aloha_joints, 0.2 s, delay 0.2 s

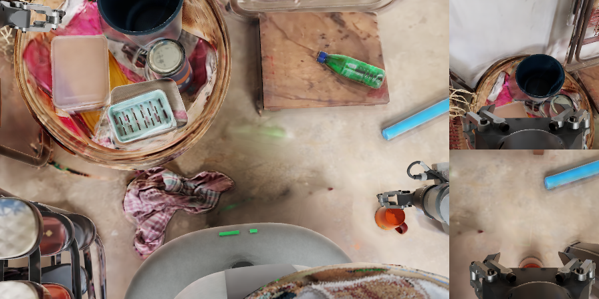R joints -33 10 -53 107 93 -20 23, 270 -381 122, 24 6 -97, 9 -99 -4, 96. L joints 79 34 -39 -108 -122 34 -6, 548 326 552, 56 -15 -81, -29 -96 -2, 97. Camera 115 42 1230, 25 -1 -97, -6 -100 0
[1.372, 0.591, -0.682, -1.882, -2.135, 0.591, -0.111, 1.00, -0.573, 0.169, -0.929, 1.865, 1.631, -0.343, 0.404, 0.99]

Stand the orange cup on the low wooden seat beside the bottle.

[1.372, 0.591, -0.682, -1.882, -2.135, 0.591, -0.111, 1.00, -0.602, 0.120, -0.970, 1.927, 1.739, -0.335, 0.507, 1.00]
